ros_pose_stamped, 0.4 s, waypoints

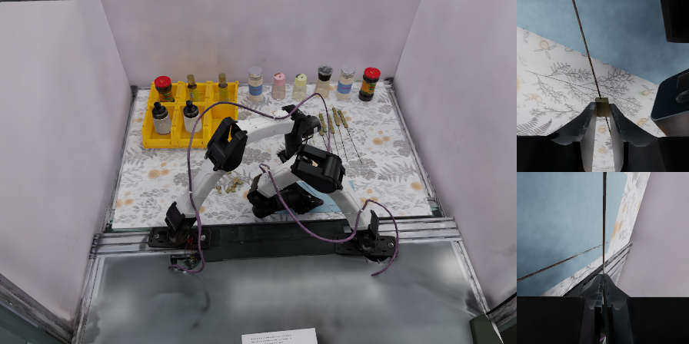R 139 -155 46, 53 -73 -43, 26 -34 90, 1. L 260 -59 59, -21 -12 -97, -51 86 0, 14. Camera -593 17 1155, 61 3 -79, 4 -100 0
right_pose: {position: {x: 0.1389, y: -0.1546, z: 0.0464}, orientation: {x: 0.802, y: 0.267, z: 0.161, w: 0.509}}
right_gripper: {position: 0.0009}
left_pose: {position: {x: 0.2599, y: -0.0589, z: 0.0591}, orientation: {x: 0.264, y: -0.957, z: 0.031, w: 0.116}}
left_gripper: {position: 0.0135}

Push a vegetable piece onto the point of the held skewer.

right_pose: {position: {x: 0.1391, y: -0.1545, z: 0.0462}, orientation: {x: 0.803, y: 0.267, z: 0.161, w: 0.509}}
right_gripper: {position: 0.0000}
left_pose: {position: {x: 0.2568, y: -0.0624, z: 0.0603}, orientation: {x: 0.272, y: -0.955, z: 0.032, w: 0.116}}
left_gripper: {position: 0.0285}
